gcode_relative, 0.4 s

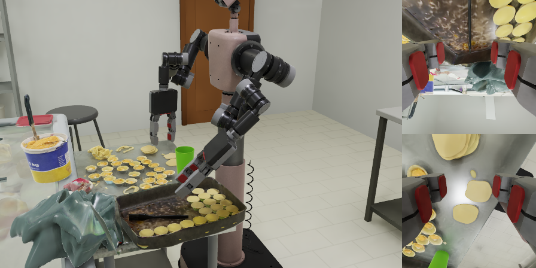R 335 -93 79, 6 3 -100, -94 -34 -7, 85. L 429 525 137, 66 -21 -72, 30 95 0, 86. Base. Camera 815 1849 845, -31 -89 -34, -94 33 0

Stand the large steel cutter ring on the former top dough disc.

T1 G91 G1 X15.8 Y-15.3 Z2.1 A-3.8 B-2.1 C6.8 S84.8
T2 G91 G1 X0.0 Y0.0 Z0.0 A0.0 B0.0 C0.0 S84.4
